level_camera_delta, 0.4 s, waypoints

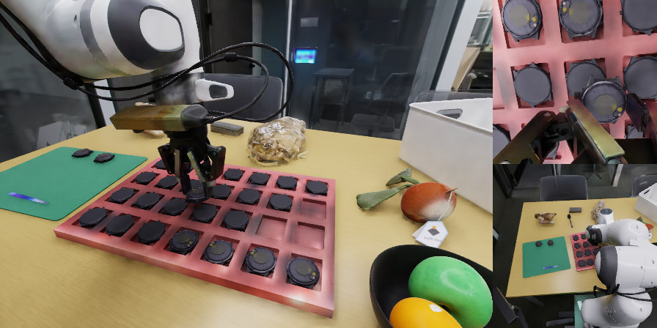R -101 271 402, 7 99 -12, -90 12 41, 46. Camera 330, -1 47 88, 100 2 0

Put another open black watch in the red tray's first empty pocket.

R608494450496486499460
